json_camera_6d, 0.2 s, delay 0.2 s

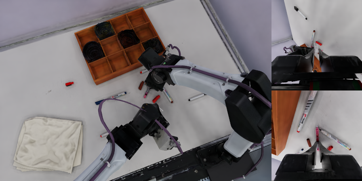R 65 -21 772, -5 3 100, 88 48 3, 9. L 77 70 684, 59 -17 79, -47 72 51, 15. Camera 755, 0 -27 -96
{"right": {"position": [0.065, -0.021, 0.772], "rotation": [0.480, -0.876, 0.053, 0.876, 0.482, 0.029], "gripper": 0.009}, "left": {"position": [0.077, 0.070, 0.684], "rotation": [0.656, 0.670, -0.346, -0.467, 0.721, 0.511], "gripper": 0.015}}

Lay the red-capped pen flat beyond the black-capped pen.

{"right": {"position": [0.112, -0.022, 0.714], "rotation": [0.428, -0.900, 0.086, 0.893, 0.436, 0.111], "gripper": 0.000}, "left": {"position": [0.077, 0.070, 0.684], "rotation": [0.656, 0.671, -0.346, -0.469, 0.721, 0.510], "gripper": 0.000}}
